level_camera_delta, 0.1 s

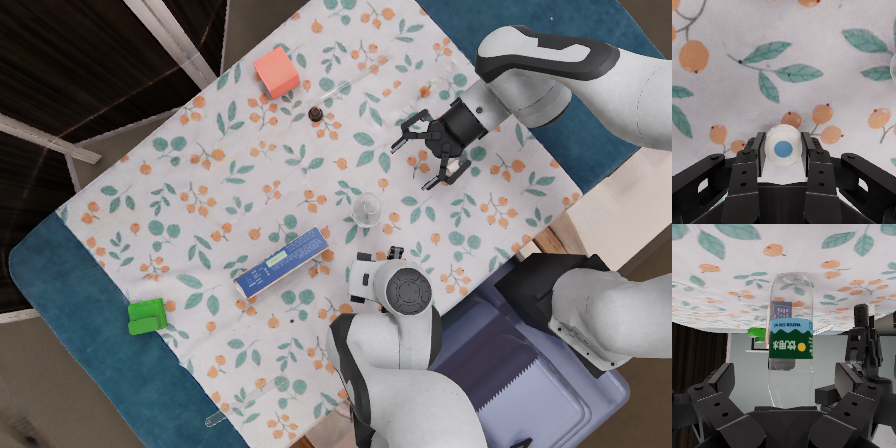R 144 1112 145, -72 34 -60, 64 2 -76, 85. L 112 1201 -70, 0 100 1, 15 -1 99, 30. Camera 1247, 0 100 3, 100 0 0

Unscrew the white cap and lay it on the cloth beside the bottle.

R512491499498499498500 L497518510499501500471
